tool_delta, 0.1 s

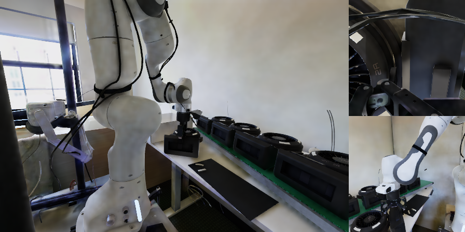R 49 297 777, -2 100 0, -27 -1 -96, 86. Camera 381, 0 20 98, 100 -1 0

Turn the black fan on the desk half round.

R500502502501501501499
